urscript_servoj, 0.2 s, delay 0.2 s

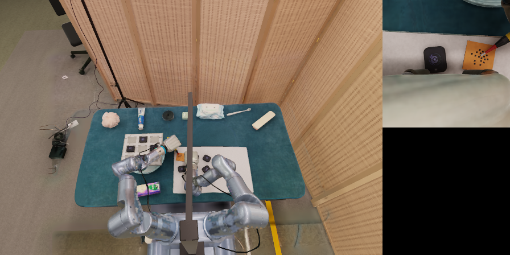R joints 89 -118 14 -78 10 83 -39, 391 21 40, -2 47 -88, 100 3 0, 52, tips -21 90 125, -35 130 145, -32 80 87, -47 77 77, -62 78 66. L joints -69 -101 20 -47 70 52 10, 505 97 45, 18 -1 -98, 54 -84 11, 12, tips -2 96 111, 17 113 139, 24 77 98, 36 78 78, 52 78 69. Camera -129 -8 1287, 53 -1 -85, -3 -100 -1
servoj([1.5570, -2.0542, 0.2530, -1.3675, 0.1832, 1.4426, -0.6788]) # right
rq_move(127) # right
set_thumb([-0.021, 0.090, 0.125]) # right
set_index([-0.035, 0.130, 0.145]) # right
set_middle([-0.032, 0.080, 0.087]) # right
set_ring([-0.047, 0.077, 0.077]) # right
set_little([-0.062, 0.078, 0.066]) # right
servoj([-1.1984, -1.7633, 0.3461, -0.8208, 1.2186, 0.8995, 0.1682]) # left
rq_move(223) # left
set_thumb([-0.002, 0.096, 0.111]) # left
set_index([0.017, 0.113, 0.139]) # left
set_middle([0.024, 0.077, 0.098]) # left
set_ring([0.036, 0.078, 0.078]) # left
set_little([0.052, 0.078, 0.069]) # left

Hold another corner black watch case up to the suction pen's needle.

servoj([1.5305, -2.0303, 0.2840, -1.2911, 0.2520, 1.4317, -0.6849]) # right
rq_move(107) # right
set_thumb([-0.021, 0.090, 0.124]) # right
rq_move(255) # left
